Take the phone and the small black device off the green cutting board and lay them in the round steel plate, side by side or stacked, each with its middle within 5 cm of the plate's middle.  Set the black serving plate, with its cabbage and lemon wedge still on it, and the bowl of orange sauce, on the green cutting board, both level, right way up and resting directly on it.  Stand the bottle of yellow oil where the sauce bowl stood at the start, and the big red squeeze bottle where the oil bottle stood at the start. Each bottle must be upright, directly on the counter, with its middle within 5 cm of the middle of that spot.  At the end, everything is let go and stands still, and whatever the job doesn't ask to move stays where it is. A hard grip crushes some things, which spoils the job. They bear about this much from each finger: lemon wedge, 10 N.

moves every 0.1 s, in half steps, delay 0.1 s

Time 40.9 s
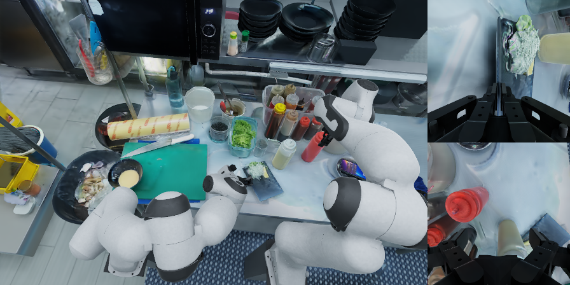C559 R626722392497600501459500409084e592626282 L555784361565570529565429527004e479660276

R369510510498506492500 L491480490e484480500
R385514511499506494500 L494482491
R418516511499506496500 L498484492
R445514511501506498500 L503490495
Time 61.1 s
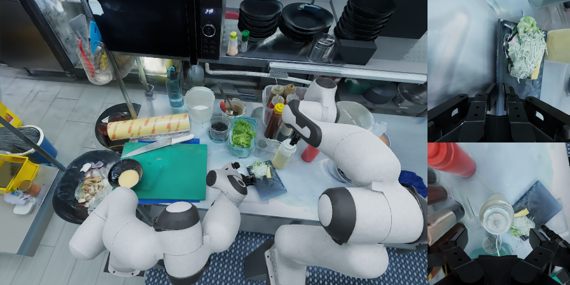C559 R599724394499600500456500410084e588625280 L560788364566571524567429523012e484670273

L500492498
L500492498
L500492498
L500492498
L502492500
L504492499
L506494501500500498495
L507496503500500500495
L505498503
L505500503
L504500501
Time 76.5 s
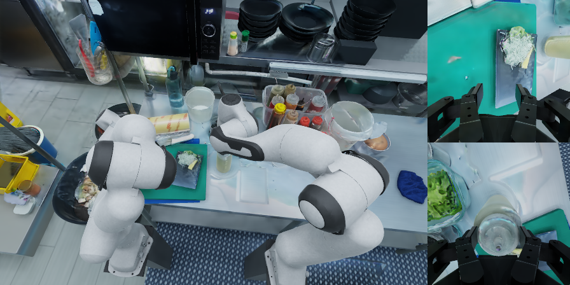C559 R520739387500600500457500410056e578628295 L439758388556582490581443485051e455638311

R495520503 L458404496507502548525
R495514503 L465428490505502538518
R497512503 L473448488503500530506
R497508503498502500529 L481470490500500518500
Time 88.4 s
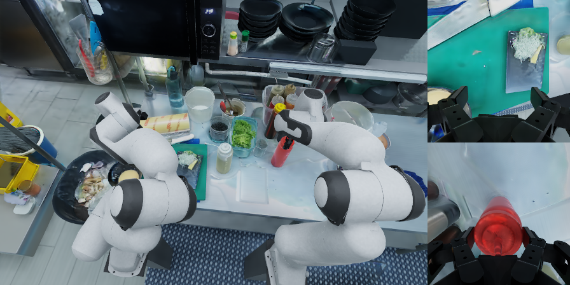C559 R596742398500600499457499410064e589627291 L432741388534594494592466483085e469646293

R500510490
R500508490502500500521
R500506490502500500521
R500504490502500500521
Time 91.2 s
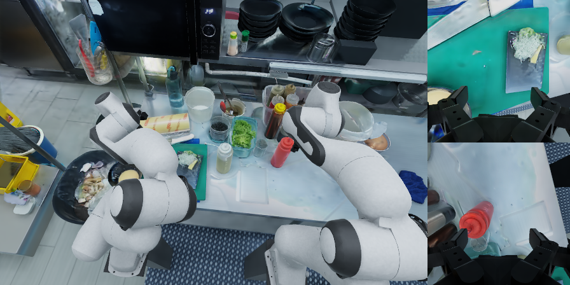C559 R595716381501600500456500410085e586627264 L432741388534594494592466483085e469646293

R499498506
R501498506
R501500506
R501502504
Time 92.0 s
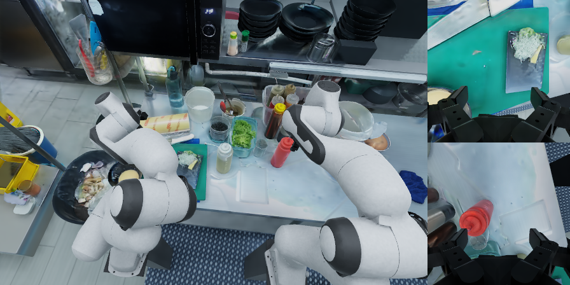C559 R594716382500600500457500410085e586626265 L432741388534594494592466483085e469646293

hold
hold
hold
hold
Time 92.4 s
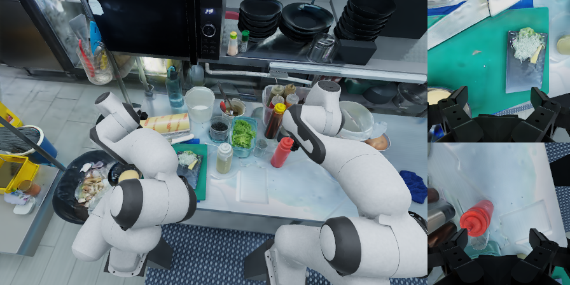C559 R595716382500600500457500410085e586626265 L432741388534594494592466483085e469646293

hold
hold
hold
hold
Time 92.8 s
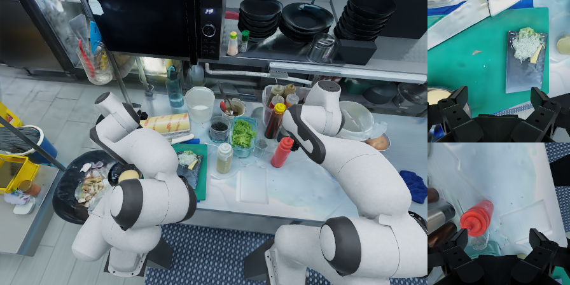C559 R595716382500600500457500410085e586626265 L432741388534594494592466483085e469646293

hold
hold
hold
hold
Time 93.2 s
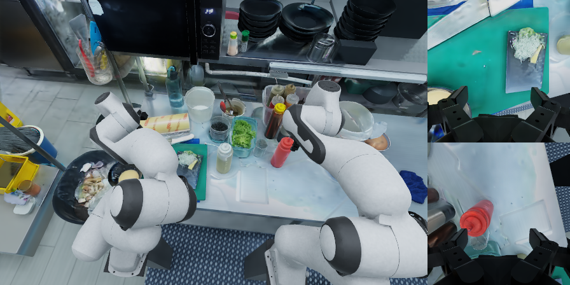C559 R595716382500600500457500410085e586626265 L432741388534594494592466483085e469646293

done
